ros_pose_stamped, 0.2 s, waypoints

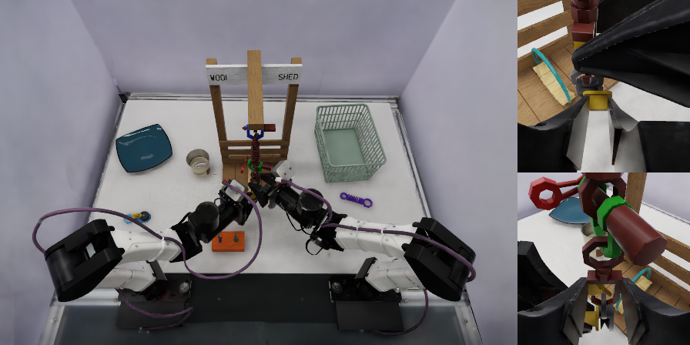R 254 11 205, 69 73 0, 73 -69 1, 33. L 233 26 140, 74 -67 -13, -66 -75 8, 18. Camera -165 14 956, 51 -1 -86, 0 -100 1
right_pose: {position: {x: 0.2545, y: 0.0109, z: 0.2046}, orientation: {x: -0.649, y: -0.283, z: -0.649, w: 0.277}}
right_gripper: {position: 0.0326}
left_pose: {position: {x: 0.2326, y: 0.0264, z: 0.1399}, orientation: {x: 0.712, y: -0.242, z: 0.605, w: 0.262}}
left_gripper: {position: 0.0185}

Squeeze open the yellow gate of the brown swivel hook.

right_gripper: {position: 0.0000}
left_pose: {position: {x: 0.2296, y: 0.0286, z: 0.1482}, orientation: {x: 0.710, y: -0.243, z: 0.606, w: 0.264}}
left_gripper: {position: 0.0000}
